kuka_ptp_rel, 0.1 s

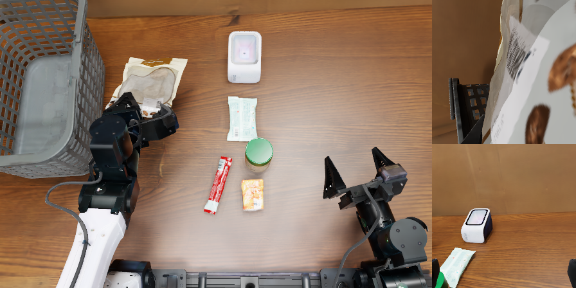R joints 8 1 0 -3 -5 8, 241 -202 203, 97 22 -3, 22 -96 -16, 101. L joints -4 61 35 3 -9 85, 363 250 240, 93 9 -37, -36 -6 -93, 21. Camera 24 34 915, 34 5 -94, 0 -100 -5

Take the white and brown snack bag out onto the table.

L: PTP_REL {A1 -0.72, A2 -0.15, A3 -2.73, A4 2.02, A5 -0.39, A6 -0.42}
L: GRIP(17.3)
